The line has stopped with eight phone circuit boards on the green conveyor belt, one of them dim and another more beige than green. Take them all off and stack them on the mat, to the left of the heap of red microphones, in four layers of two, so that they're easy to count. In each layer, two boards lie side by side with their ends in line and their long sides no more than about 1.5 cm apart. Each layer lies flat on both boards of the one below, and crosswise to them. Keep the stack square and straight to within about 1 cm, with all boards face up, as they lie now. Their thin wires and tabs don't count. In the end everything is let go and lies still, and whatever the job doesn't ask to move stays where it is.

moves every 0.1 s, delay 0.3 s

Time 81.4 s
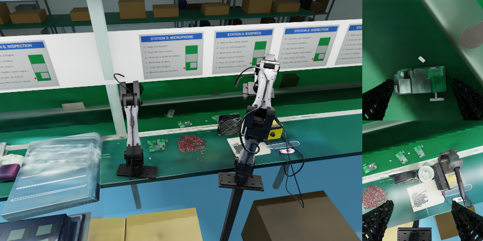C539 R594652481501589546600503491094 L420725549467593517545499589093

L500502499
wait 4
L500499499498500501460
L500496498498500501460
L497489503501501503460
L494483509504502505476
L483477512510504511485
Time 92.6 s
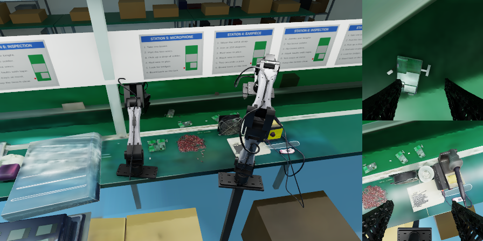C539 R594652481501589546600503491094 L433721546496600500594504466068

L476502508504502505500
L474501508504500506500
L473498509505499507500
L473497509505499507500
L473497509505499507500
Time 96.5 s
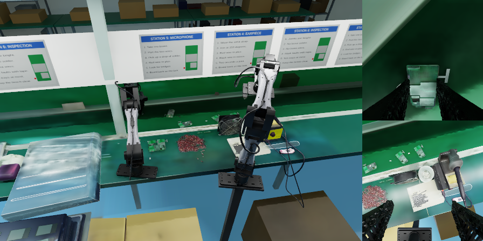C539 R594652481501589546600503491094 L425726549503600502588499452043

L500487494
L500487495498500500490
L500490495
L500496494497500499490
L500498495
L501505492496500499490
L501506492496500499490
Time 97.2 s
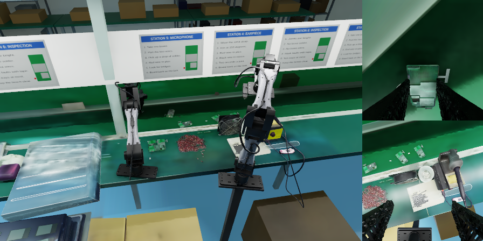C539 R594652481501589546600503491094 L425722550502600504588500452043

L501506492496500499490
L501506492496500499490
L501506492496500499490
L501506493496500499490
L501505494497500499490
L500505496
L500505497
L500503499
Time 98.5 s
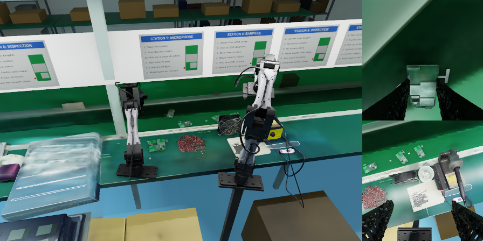C539 R594652481501589546600503491094 L425722548503600501588498452043

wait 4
L500499502
L500499502
L500494499500500500490
L500490497499500501490
L498483492497501504490
L496477486496501507490
L498477467488506518490
L501474450482510528490
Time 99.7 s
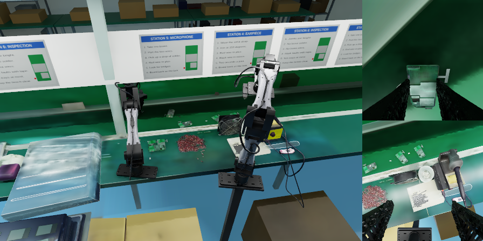C539 R594652481501589546600503491094 L425721548503600501588498452043

L513470436475519538490
L524462432473527543490
L534465434474533539490
L537472432474535533490
L539479431481533516490
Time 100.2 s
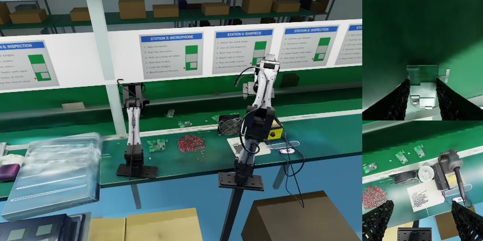C539 R594652481501589546600503491094 L428718535480596481582505442043

L542481432488531501490
L545478438500527482490
L551479449511523467490
L551482454516519459490
L551485456518518456490
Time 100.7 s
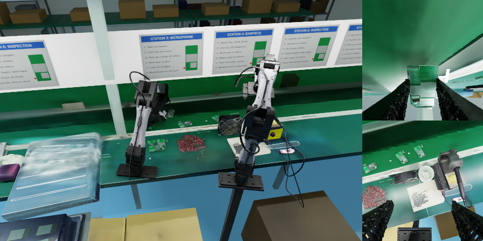C539 R594652481501589546600503491094 L448715507449580468548495412043

L545490462517517460490
L540493467516516465490
L531500479514512475490
L523507486512509482490
L515513494509506489490
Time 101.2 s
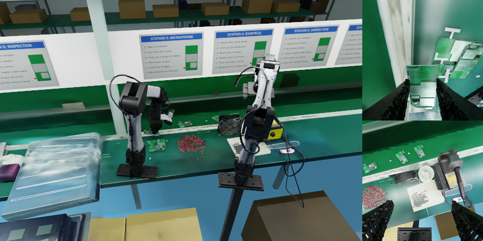C539 R594652481501589546600503491094 L459709484486598488526492404043

L509515498507504494490
L506512500506503497490
L505509499504502498490
L504505499504502498490
L504503499503502499490
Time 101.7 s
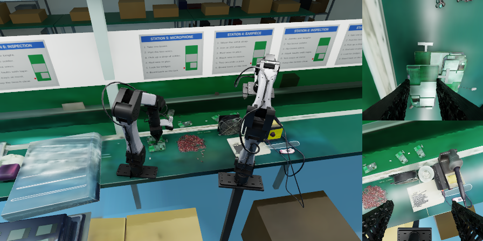C539 R594652481501589546600503491094 L463715478501600495518495402043

L504502499503502499490
L504501498503502499490
L504501498503502499490
L504501498502502499490
L503500499
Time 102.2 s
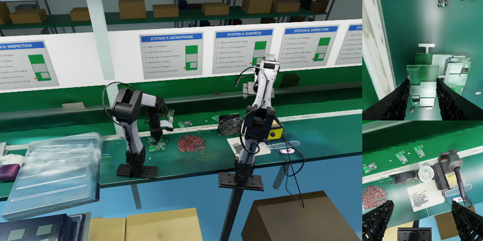C539 R594652481501589546600503491094 L463716478502600497518496402043

L502498501503501499490
L501498501
L501498500
hold
hold
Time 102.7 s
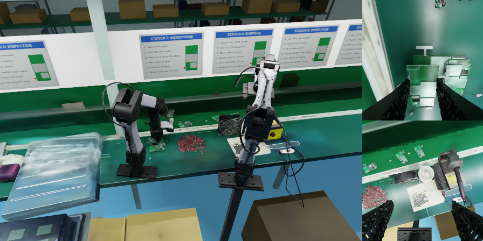C539 R594652481501589546600503491094 L463717477502600498517498401043

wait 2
L500502500
L500504500501500500490
L500507500
L499508499
L499507500500500500490
L499506500
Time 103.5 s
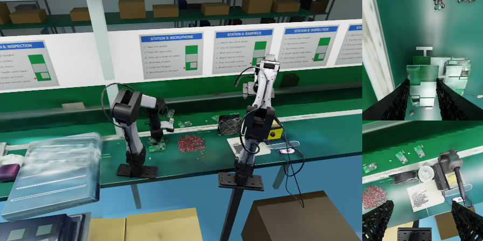C539 R594652481501589546600503491094 L464717477503600499516499401043

L499504500
L499504500
L499503500
L500502501
L499502500
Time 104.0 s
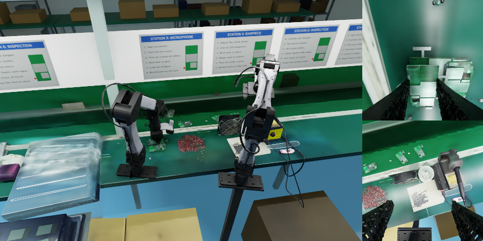C539 R594652481501589546600503491094 L464719476503600500516499401043

hold
hold
hold
hold
hold
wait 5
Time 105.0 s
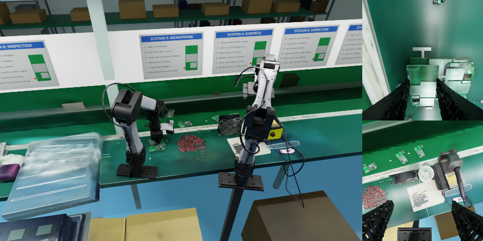C539 R594652481501589546600503491094 L464720477503600499516499401043

L500500500499500500514
L500500500499500500507
hold
hold
hold
hold
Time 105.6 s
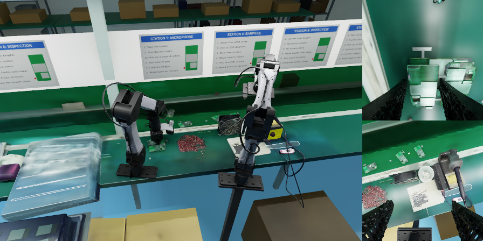C539 R594652481501589546600503491094 L464720477503600499516499401051

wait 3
L500494501
L500489501
L500480499
L499473495498499501500
L501470497498496501500
L503469501499493501500
L517478517499485501500
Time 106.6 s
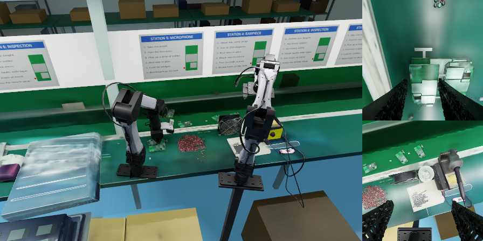C539 R594652481501589546600503491094 L464718477503600498515498401050

L530487531499479502500
L546497547496474504500
L553502555495471506500
L555502559496471507522
L552500557497471508522
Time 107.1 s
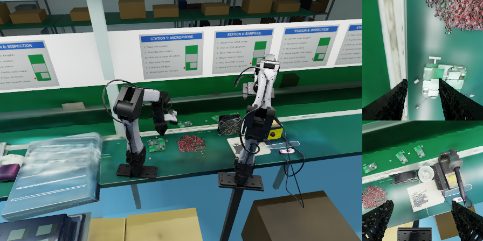C539 R594652481501589546600503491094 L471710485503600498526497404050

L544500549497475508513
L537500543498478508500
L527505532499483507500
L521508526500487506500
L513516515500491505500
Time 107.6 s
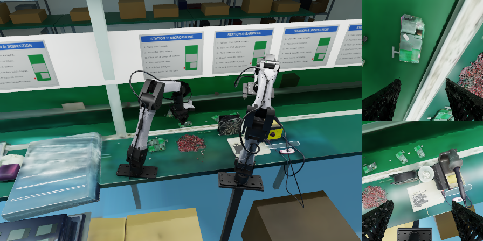C539 R594652481501589546600503491094 L498712512503600496553495415071

L508522511501494504500
L502526503500496505500
L501526503502498504500
L500522502502499503500
L499520499502499504500
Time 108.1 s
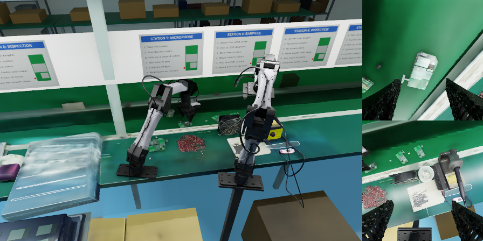C539 R594652481501589546600503491094 L507718522502600495562495422071

L499515499502499504500
L499512500502499503500
L500510501502499503500
L499509501502499503500
L499508500502499503500
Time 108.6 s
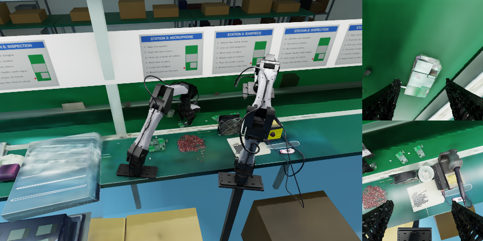C539 R594652481501589546600503491094 L507723522500600494563495422071

L499508500502499503500
L500507500501499503500
L500503501
L500502501
L500499502
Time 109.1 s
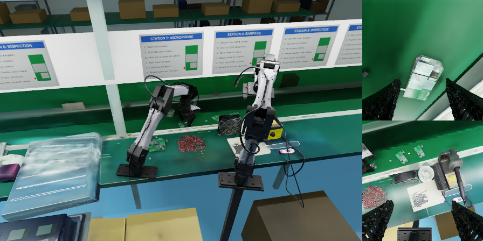C539 R594652481501589546600503491094 L506725522499600495563497423071

L500498502
L500498501
L501498501
L501498501
L501498501
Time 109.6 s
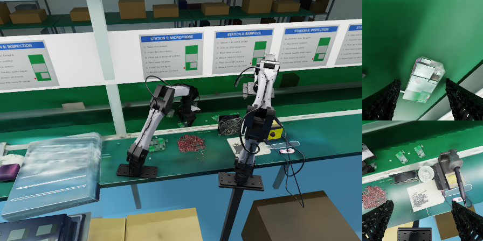C539 R594652481501589546600503491094 L507726522497600495564498423071

L501498501
L501498501
L501498501
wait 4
L500503499
L502506499
L502507499
L502507498
L502506498500501500488
L502506498500501500488
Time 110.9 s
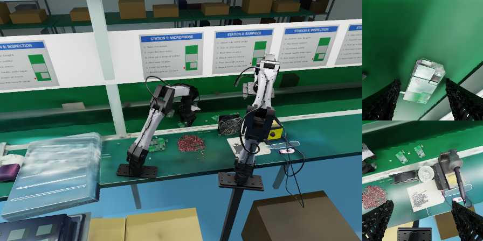C539 R594652481501589546600503491094 L507726522497600496564498423071

L501506498500500500481
L501506498500500500487
L501506498500500500493
L500506498
L500506497
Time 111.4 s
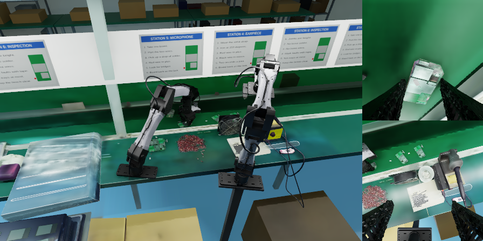C539 R594652481501589546600503491094 L507726522497600496564499423053

L499506496
L499506496499500500484
L499506496
L499505496
L498504495
L498500495498500501490
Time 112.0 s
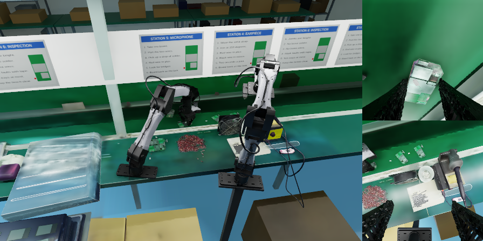C539 R594652481501589546600503491094 L507726522497600497564499423051

L497497494497500502490
L497492495
L498487496
L499484497499500501490
L500482498
L499484499
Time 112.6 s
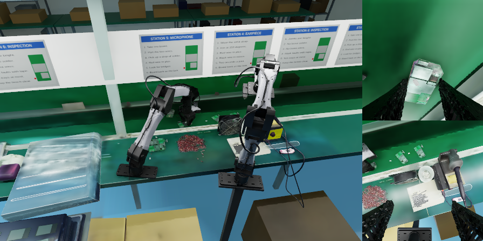C539 R594652481501589546600503491094 L507726522498600497563499423051

L499485500
L498487499
L498488499
L498488499
L498488499
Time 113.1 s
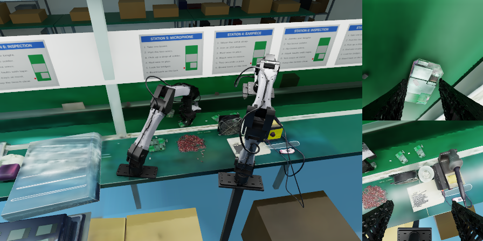C539 R594652481501589546600503491094 L508725522497600497563499423051

L498491499
L497495498
L498497498
L499497500
L500497501
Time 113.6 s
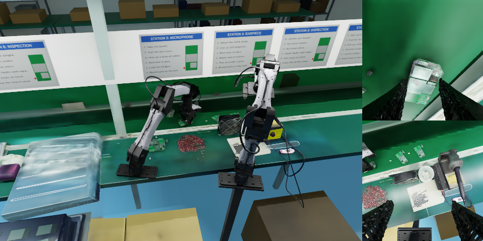C539 R594652481501589546600503491094 L508723522497600496563499423051

L500498502
L500498502
L500498502
L500498502
L500498501
L500498502
L500498501
L501498501
L501498501
L499494499
L498490497499500500490
L498482498500498500490
L499473499501496499490
L496470495503487498490
L492468490504479497490
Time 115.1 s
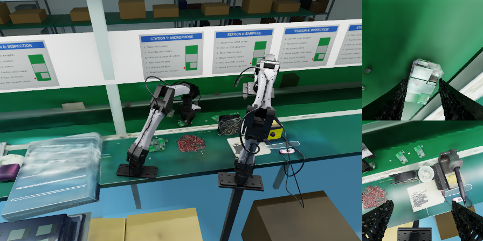C539 R594652481501589546600503491094 L507722521496600495563498423051

L479473473504466497490
L470480463504456496490
L459488448503445497490
L453490444504437497490
L448491438504434497490
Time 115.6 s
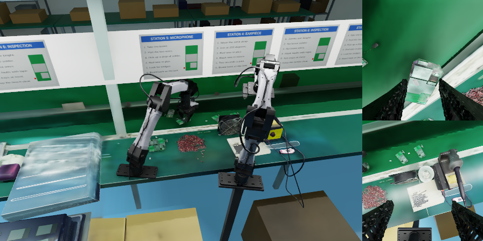C539 R594652481501589546600503491094 L504714514497600495578499438050

L446491436504433498490
L453494443505442498490
L460498451504450498490
L472507467504464497490
L481514479503474497490
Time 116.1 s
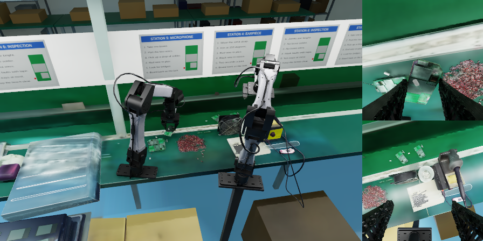C539 R594652481501589546600503491094 L485708485500600493600501506050

L491521491503485498490
L497523497502493498490
L499520500502497499490
L499517499501498499490
L499513499
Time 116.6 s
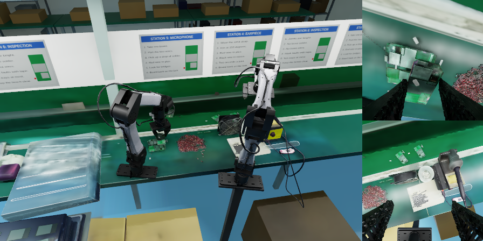C539 R594652481501589546600503491094 L476711472502600496591500542050

L498511499
L498509499
L498508499
L498508498
L498508498
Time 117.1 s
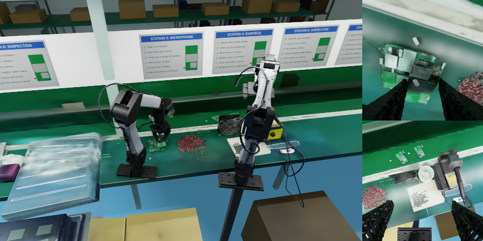C539 R594652481501589546600503491094 L476713472503600497590499543050

L498507498
L499505499
L500503500
hold
hold
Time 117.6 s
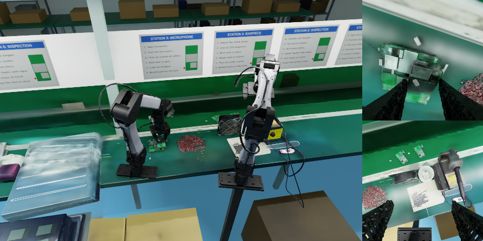C539 R594652481501589546600503491094 L476715472503600497590499544050

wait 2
L500502500
L500503502
L500505502
L501506502
L500505500
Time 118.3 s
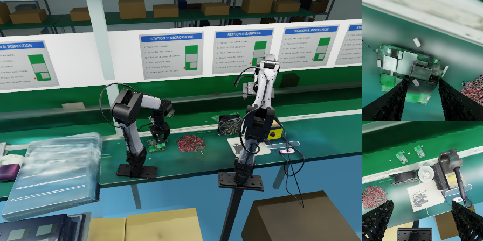C539 R594652481501589546600503491094 L476716472503600497590499544050

L500504499
L500502499
hold
hold
hold
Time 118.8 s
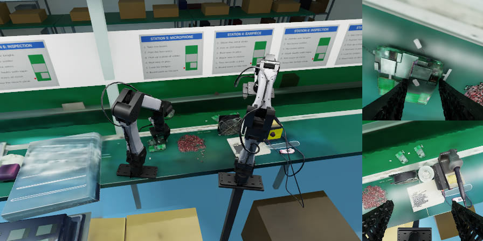C539 R594652481501589546600503491094 L475718472502600496589499545050

L501499501500500500514
L501499501500500500509
L500499501500500500506
hold
hold
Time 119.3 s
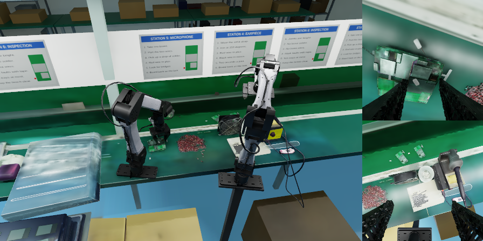C539 R594652481501589546600503491094 L475718472503600497589499545056

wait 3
L500499501
L501494500
L501490500
L500481499
L498473497499500501500
L499470501500503501500
L499470506502505501500
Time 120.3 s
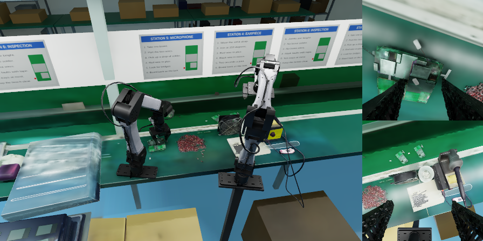C539 R594652481501589546600503491094 L475718472503600497589499545059

L502482527505510502500
L504492546508515504500
L505502568511520507500
L507509584513524509500
L509509594516525509509
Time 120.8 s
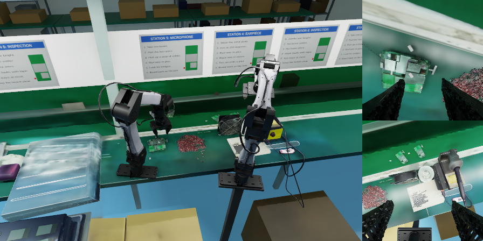C539 R594652481501589546600503491094 L477710478504600500591497541059

L511507599518526509509
L511505598517526508506
L511504596516527508500
L512500592514527505500
L512497588513527502500
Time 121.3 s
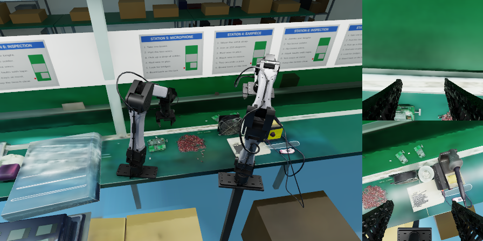C539 R594652481501589546600503491094 L480716506497600509599501517067

L511493576511523499500
L510492564509520495500
L508501545507514495500
L507510531505510495500
L506521516503506497500
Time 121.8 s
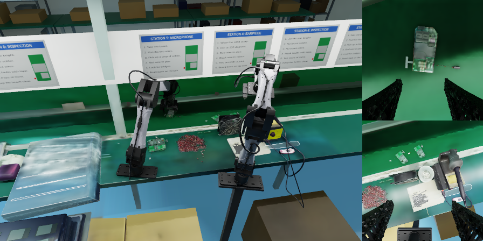C539 R594652481501589546600503491094 L482718539500597525600503490067

L507524513503504498500
L506520509503503499500
L504519505502503499500
L503516502
L503513502
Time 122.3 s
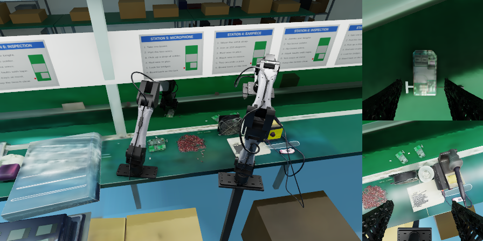C539 R594652481501589546600503491094 L482722548505596527599499483067

L503510503
L503509504
L503509503
L502508502
L501505501
